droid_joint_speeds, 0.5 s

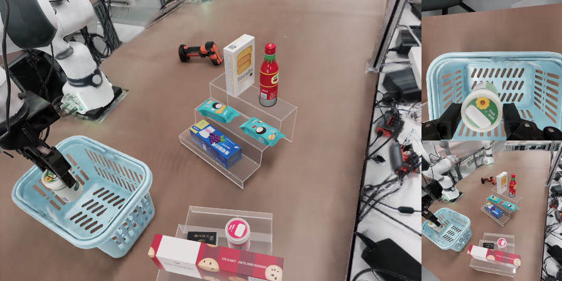R joints -24 7 -25 -112 3 119 46, 388 -436 270, 0 0 -100, -99 10 0, 53. Camera 883 -598 734, -36 57 -74, 90 41 -12

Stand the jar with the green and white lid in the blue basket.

[-0.01, 0.12, 0.01, -0.09, 0.07, 0.20, -0.04, 0.79]
